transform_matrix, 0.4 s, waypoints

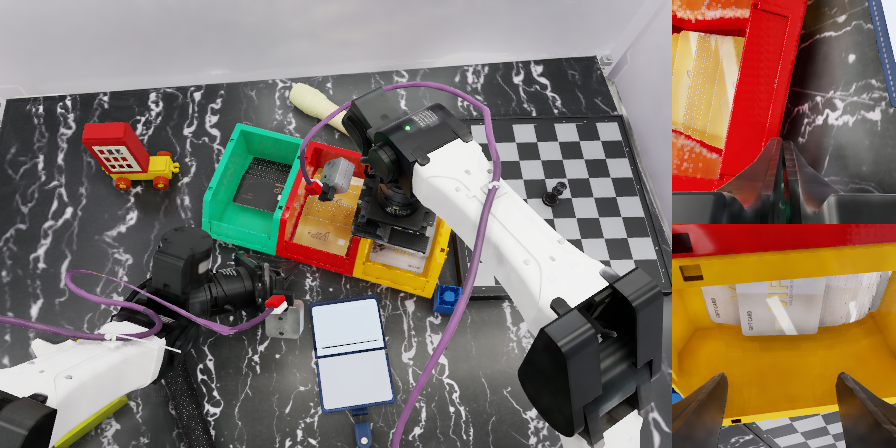R 419 -142 85, 12 -4 -99, 93 -34 13, 62. L 381 45 42, 27 -86 -44, -77 7 -63, 0. Camera 133 -8 753, 40 -2 -91, -7 -100 -1
right matrix: 0.346 0.930 0.125 0.419 0.938 -0.343 -0.044 -0.142 0.002 0.132 -0.991 0.085; gripper: 0.062
left matrix: -0.571 -0.775 0.271 0.381 -0.507 0.074 -0.859 0.045 0.645 -0.628 -0.435 0.042; gripper: 0.000

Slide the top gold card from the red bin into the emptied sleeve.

right matrix: 0.319 0.916 0.241 0.429 0.906 -0.370 0.207 -0.099 0.279 0.153 -0.948 0.132; gripper: 0.061
left matrix: -0.559 -0.782 0.275 0.381 -0.513 0.065 -0.856 0.044 0.652 -0.620 -0.438 0.040
